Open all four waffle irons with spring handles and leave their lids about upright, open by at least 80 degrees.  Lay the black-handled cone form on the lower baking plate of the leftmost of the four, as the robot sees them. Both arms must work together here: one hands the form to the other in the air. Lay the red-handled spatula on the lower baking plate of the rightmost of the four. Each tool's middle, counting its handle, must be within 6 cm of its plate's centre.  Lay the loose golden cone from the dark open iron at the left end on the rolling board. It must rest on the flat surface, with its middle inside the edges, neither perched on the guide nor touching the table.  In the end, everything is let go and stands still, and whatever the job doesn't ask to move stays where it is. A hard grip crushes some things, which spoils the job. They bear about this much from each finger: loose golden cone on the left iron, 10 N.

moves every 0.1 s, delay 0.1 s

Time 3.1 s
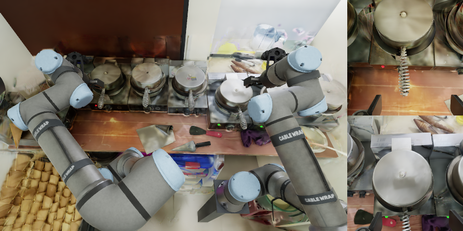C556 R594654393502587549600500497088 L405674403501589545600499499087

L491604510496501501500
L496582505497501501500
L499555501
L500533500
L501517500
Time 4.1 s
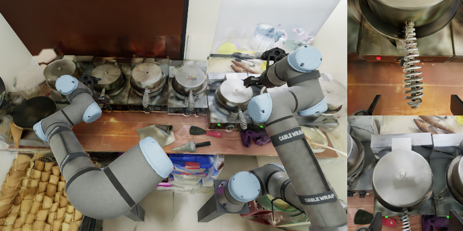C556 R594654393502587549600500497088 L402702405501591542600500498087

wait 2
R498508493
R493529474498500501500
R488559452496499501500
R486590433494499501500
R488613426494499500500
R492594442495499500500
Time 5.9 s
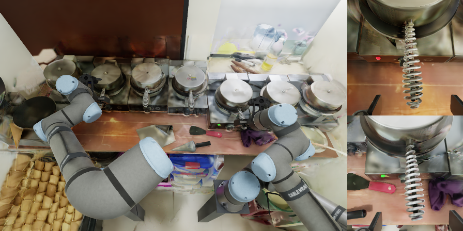C556 R591695367501591542600500498088 L403702405501591542600500498087

hold
hold
R501505503500500500467 L500506502500500500467
R501510505500500500467 L500511505500500500467
R501516508500500500467 L500517507500500500467
R501520509 L500521509
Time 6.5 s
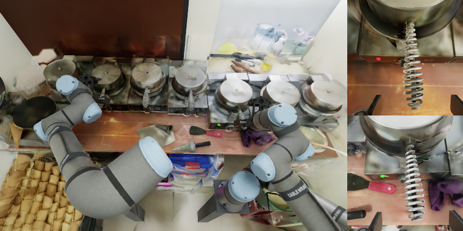C556 R591696368501591543600500498081 L402702406501591542600500498081

R501519509500500500479 L500520508500500500479
R501519509500500500494 L500519508500500500493
R501518508 L500519508
R501515507 L501516506
R501513506 L501514505
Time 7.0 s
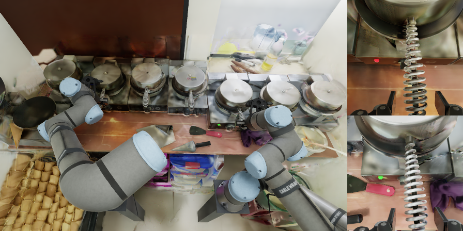C556 R591701370501590543600500498054 L402708408501590543600500498054

R501509504500500500478 L501510504499500500478
R501507503499500500478 L501508502499500500478
R500504502499500500478 L501505501499500500478
R500502501 L501503500
R500500501500500500490 L501501500500500500491
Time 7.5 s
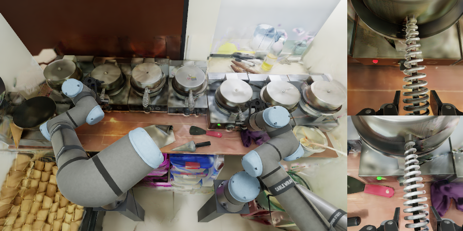C556 R591704372501591542600500498035 L402710410500591542600501498036

R500497498 L501500500
R500496498 L501499500
R500495498 L501498500
R500493499500500500492 L501496500500500499490
R500491501500500501492 L501493500
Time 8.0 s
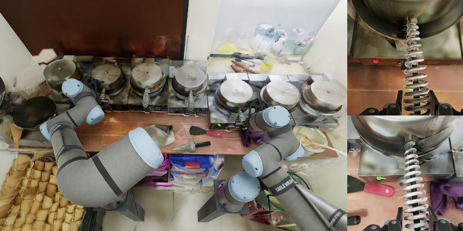C556 R591703371501591542600499498035 L402710409501591542600500498036

R500482502500500501492 L501485502
R500475504 L501477503
R500465506 L501467504
R500458508 L501459506
R500451511 L501453509
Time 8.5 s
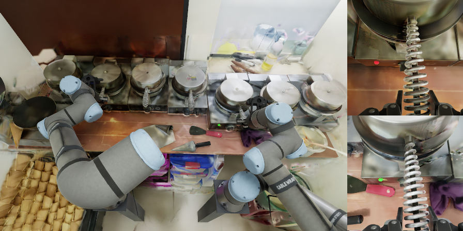C556 R591698371501591541600500498035 L402706410501591542600500498036

R500447513 L501448511
R500445516 L501446514
R501444518 L501445516
R501444520 L501445518
R501444522 L501446520
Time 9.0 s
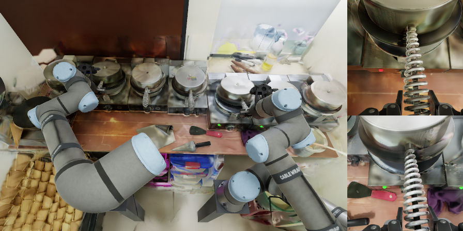C556 R591682375501591541600500498035 L402690413501591542600500498036

R501445524502500500490 L502446523
R501446526 L502447524
R501447529 L502448527
R501448530 L502450528
R501450533 L502451530501500500490
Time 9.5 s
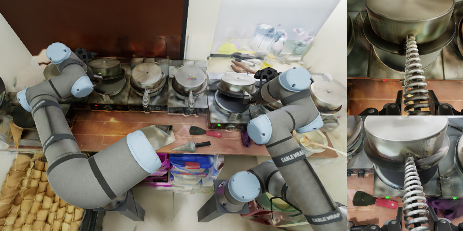C556 R591666383501591542600500498036 L402674420501591542600500498036

R502451534 L503452532
R502453536 L503454534
R502454538 L503455536
R502456540501500500490 L503457537502500500490
R502457541 L503459539
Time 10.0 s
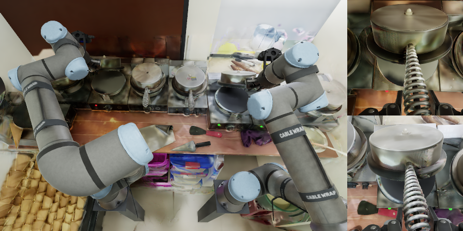C556 R591652393501590543600500498036 L403660430501590543600500498037

R502460542 L503462539
R502463542502500500490 L503464540
R502466541 L503468539
R502469540 L503470538
R502472538 L503474536
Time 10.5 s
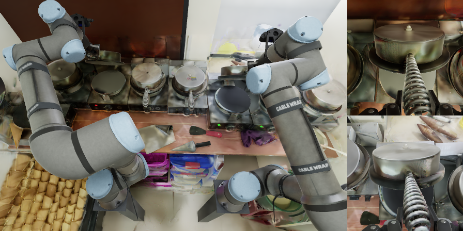C556 R592641405501590544600500498036 L403648441501590544600500498037

R502475537 L503477535
R502479533 L503481531
R501482530 L503484528501500500490
R501485527501500500490 L502487525
R501486525 L502489524
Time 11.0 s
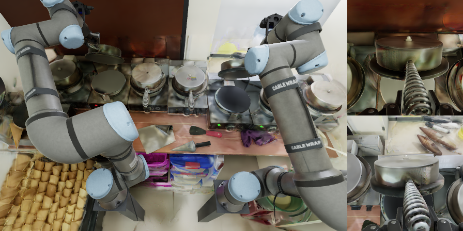C556 R592635415501590544600500498036 L403642451501590544600500498037

R501487524 L502490523
R501488524 L502490523
R501488524 L502490523
R501488523501500500490 L502491522
R501489523 L502492522
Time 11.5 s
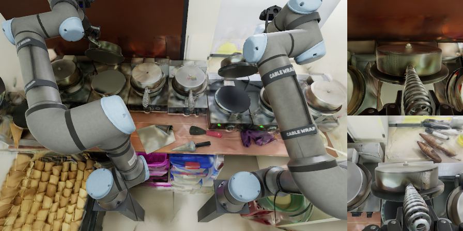C556 R592631422501590544600500498036 L403638458501589545600500498037

R501490524 L502492522
R501490524 L502493523501500499490
R501490525 L502493523
R501491525501500500490 L502494524
R501491525 L503494524
